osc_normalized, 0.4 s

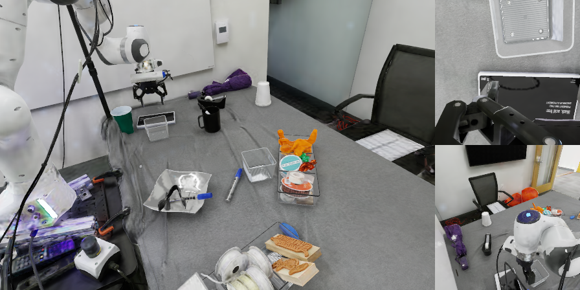R 430 408 125, -2 -4 -100, -96 29 1, 84. Camera 252 -727 635, 33 75 -57, 89 -44 -7

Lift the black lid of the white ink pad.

[0.001, 0.010, -0.299, -0.128, 0.041, 0.010, -1.00]
